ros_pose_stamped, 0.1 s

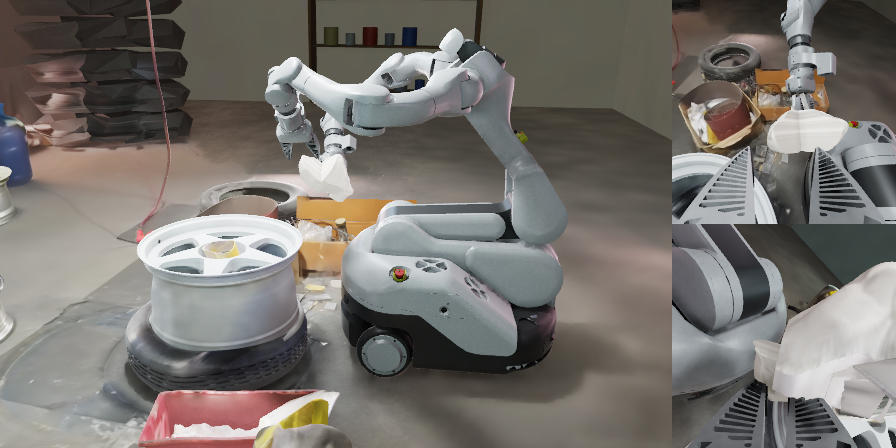R 391 -132 478, -13 79 -61, 65 53 55, 29. L 470 6 642, -4 -69 -72, -100 -1 7, 80. Camera 109 1775 1073, 14 -93 -34, -99 -15 0
right_pose: {position: {x: 0.3910, y: -0.1323, z: 0.4783}, orientation: {x: -0.287, y: -0.849, z: -0.392, w: 0.209}}
right_gripper: {position: 0.0289}
left_pose: {position: {x: 0.4703, y: 0.0056, z: 0.6424}, orientation: {x: 0.668, y: -0.644, z: 0.243, w: 0.283}}
left_gripper: {position: 0.0797}

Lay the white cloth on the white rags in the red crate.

right_pose: {position: {x: 0.3910, y: -0.1323, z: 0.4775}, orientation: {x: -0.262, y: -0.856, z: -0.398, w: 0.198}}
right_gripper: {position: 0.0235}
left_pose: {position: {x: 0.4643, y: 0.0064, z: 0.6419}, orientation: {x: 0.675, y: -0.636, z: 0.240, w: 0.287}}
left_gripper: {position: 0.0800}
